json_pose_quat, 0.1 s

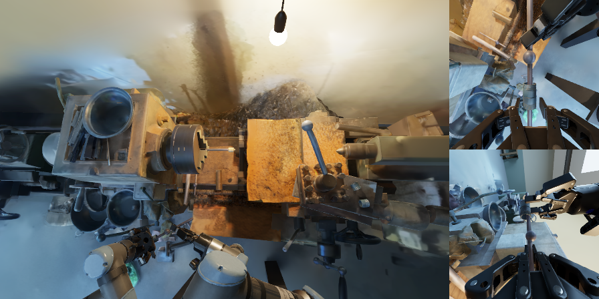R 418 173 123, 48 87 -4, 10 -1 100, 11. L 367 284 134, -1 2 -100, -92 -40 0, 43. Camera 506 -167 1050, 24 11 -97, -7 -99 -13
{"right": {"position": [0.418, 0.173, 0.123], "rotation": [0.143, 0.212, 0.688, 0.680], "gripper": 0.011}, "left": {"position": [0.367, 0.284, 0.134], "rotation": [0.008, -0.836, 0.548, 0.010], "gripper": 0.043}}

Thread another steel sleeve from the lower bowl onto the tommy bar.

{"right": {"gripper": 0.000}, "left": {"position": [0.367, 0.284, 0.140], "rotation": [0.008, -0.837, 0.547, 0.010]}}
